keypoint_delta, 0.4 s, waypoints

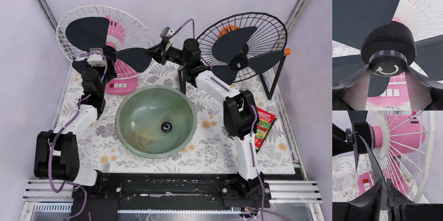R -79 658 674, -92 -11 37, 38 -14 91, 8. L -261 692 643, 0 -1 100, 100 -3 0, 52. Camera 966, -1 86 51, 100 1 0

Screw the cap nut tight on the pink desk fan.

R496500498505497511499499496 L500500500458511500543490500
